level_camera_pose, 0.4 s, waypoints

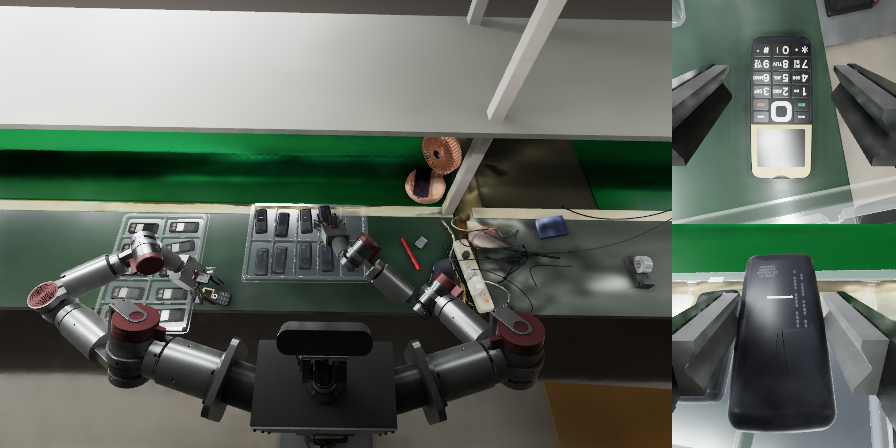R -16 1252 755, -21 56 80, 98 16 15, 47. L -386 1259 453, 34 94 -7, -21 0 -98, 57. Camera 1319, 1 87 50, 100 -2 0
R496813439479556580598516515047 L403815363534594493479500402057

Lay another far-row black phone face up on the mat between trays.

R492798431454544577572570503041
